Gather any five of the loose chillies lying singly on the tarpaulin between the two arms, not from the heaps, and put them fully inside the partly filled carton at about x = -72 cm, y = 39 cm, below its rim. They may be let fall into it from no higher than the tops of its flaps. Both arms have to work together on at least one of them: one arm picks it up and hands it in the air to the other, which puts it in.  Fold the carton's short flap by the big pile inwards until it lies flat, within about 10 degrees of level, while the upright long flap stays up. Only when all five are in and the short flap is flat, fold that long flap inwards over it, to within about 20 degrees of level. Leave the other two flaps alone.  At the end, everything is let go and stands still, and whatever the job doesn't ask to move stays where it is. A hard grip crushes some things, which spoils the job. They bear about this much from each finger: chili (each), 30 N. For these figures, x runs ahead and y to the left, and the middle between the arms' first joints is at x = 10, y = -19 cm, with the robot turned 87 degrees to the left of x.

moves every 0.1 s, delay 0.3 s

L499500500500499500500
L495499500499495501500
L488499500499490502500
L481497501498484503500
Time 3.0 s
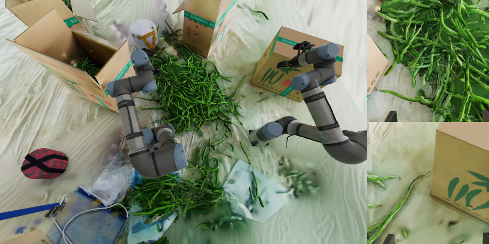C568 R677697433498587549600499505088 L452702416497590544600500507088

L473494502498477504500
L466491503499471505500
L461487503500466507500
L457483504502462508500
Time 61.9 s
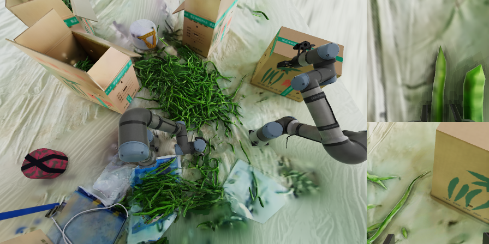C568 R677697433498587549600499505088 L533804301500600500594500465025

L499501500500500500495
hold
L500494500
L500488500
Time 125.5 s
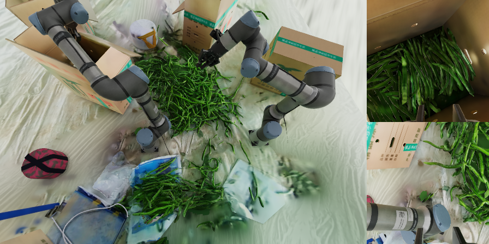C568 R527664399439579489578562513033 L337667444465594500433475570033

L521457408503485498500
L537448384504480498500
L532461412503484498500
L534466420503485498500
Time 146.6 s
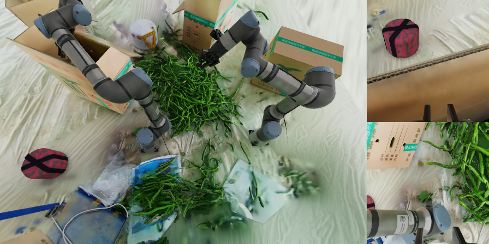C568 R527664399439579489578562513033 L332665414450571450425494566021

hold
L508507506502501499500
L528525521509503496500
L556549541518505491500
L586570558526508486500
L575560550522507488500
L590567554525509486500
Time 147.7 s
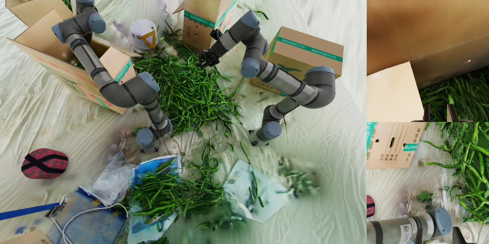C568 R527664399439579489578562513033 L356684430458586473429488570021

L522513509505502497500
L511506504503501498500
L505503501
L502501500
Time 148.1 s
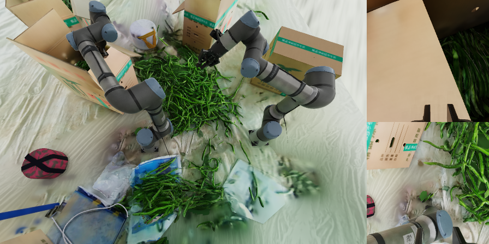C568 R527664399439579489578562513033 L370694438464592486432484572021

hold
hold
hold
hold
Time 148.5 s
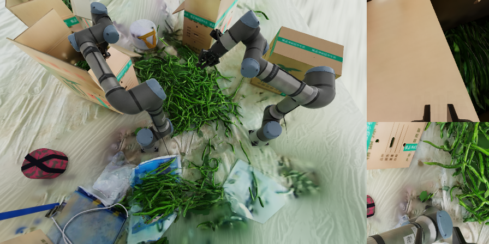C568 R527664399439579489578562513033 L372695438465593488432484572021

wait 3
L496502504
L492505508
L488507512
L486509514
L484510515
L484510516
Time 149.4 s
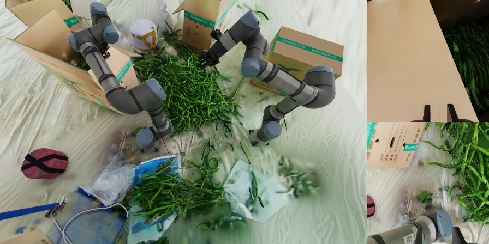C568 R527664399439579489578562513033 L370695439465593488432484572021

L484511516
L487508513
L491512509
L495515506
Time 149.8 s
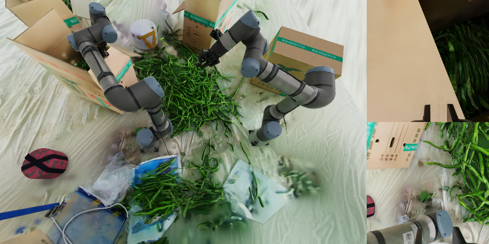C568 R527664399439579489578562513033 L367697442465593487432484572021

L498516503
L499517502
L500515501
L500512501
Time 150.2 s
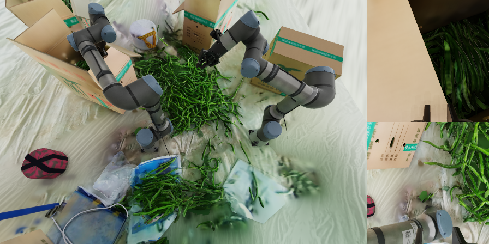C568 R527664399439579489578562513033 L365700444465593488432484572021

L500508500
L500505500
L501503500
hold
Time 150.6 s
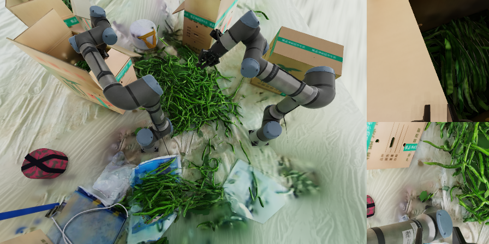C568 R527664399439579489578562513033 L364703444465593487432484572021

L501495500
L501488500
L500482500
L500478501
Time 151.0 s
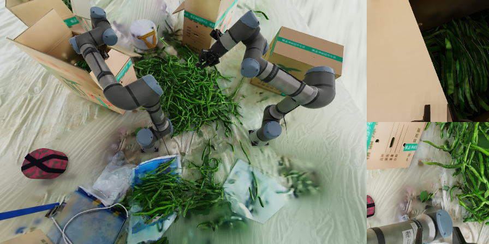C568 R527664399439579489578562513033 L364704444465593487432484572021

L500477501
L500477501
L500476501
L500476501
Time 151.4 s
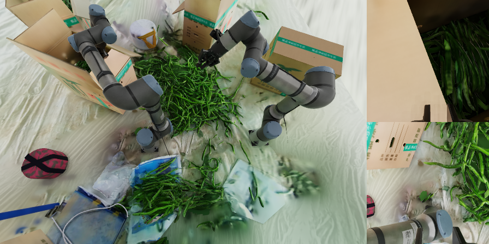C568 R527664399439579489578562513033 L364699444465593488432484572021

L500475501
L500475501
L500475501
L500476501
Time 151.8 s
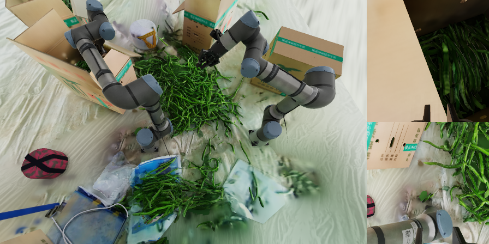C568 R527664399439579489578562513033 L364694444465593488432484572021

L500476501
L500476501
L500476501
L500475501
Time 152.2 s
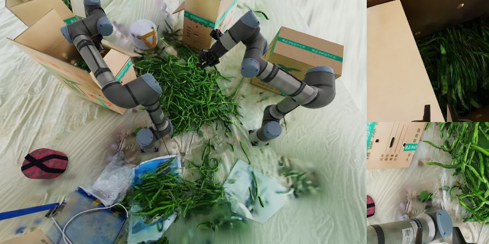C568 R527664399439579489578562513033 L364688444465593488432484572021

L500481501
L500487501
L500493501
L500497500
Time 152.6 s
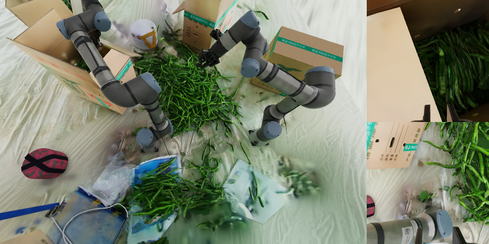C568 R527664399439579489578562513033 L364682444465593488432484572021

hold
hold
hold
hold
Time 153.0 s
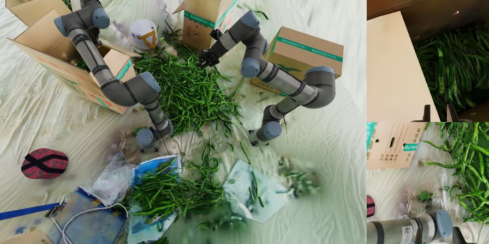C568 R527664399439579489578562513033 L364680444465593488432484572021

hold
hold
hold
hold
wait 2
